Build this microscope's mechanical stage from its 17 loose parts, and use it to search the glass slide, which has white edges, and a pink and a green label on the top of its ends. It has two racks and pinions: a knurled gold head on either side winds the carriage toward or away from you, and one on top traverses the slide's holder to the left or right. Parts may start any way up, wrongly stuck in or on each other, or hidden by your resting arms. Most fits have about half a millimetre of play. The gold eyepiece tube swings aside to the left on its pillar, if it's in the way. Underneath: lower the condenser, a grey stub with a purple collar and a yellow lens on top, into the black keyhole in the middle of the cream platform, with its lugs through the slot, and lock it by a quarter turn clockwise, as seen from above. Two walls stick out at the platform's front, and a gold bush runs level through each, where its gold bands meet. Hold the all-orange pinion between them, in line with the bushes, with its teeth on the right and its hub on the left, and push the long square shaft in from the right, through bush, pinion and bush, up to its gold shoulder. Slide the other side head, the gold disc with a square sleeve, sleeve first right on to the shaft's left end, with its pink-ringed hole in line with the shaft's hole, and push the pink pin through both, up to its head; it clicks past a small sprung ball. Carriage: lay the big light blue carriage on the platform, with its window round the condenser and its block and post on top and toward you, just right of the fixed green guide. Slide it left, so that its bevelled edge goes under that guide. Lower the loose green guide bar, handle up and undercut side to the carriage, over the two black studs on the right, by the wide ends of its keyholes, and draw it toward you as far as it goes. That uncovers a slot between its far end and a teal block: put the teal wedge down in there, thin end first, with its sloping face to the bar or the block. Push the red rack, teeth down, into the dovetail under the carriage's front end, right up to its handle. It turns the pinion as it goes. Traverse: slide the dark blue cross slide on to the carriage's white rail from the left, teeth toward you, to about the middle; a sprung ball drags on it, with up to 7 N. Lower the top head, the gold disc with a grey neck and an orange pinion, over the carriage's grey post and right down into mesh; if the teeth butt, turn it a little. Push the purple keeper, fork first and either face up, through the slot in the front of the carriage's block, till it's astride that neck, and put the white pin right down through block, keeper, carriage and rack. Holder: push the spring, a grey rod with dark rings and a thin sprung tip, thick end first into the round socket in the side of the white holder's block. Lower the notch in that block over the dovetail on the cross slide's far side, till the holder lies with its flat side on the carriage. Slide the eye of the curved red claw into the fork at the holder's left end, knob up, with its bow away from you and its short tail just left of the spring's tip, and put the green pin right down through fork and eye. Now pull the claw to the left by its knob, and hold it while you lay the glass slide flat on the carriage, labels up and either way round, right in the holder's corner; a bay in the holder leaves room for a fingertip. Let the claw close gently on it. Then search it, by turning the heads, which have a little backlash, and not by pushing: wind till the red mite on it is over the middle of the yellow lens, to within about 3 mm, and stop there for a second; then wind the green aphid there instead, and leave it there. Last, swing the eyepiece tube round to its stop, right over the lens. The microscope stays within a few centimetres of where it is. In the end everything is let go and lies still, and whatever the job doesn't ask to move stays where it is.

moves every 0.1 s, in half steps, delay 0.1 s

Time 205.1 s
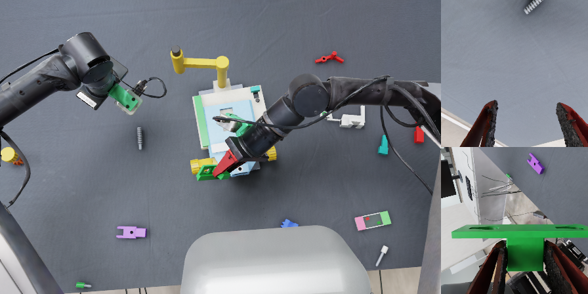C576 R500696289432554451560580503027 L436707334487598517440506420051

R529562624418566474490
R541570625415566478490
R552576622417566482490
R562580615419564484490
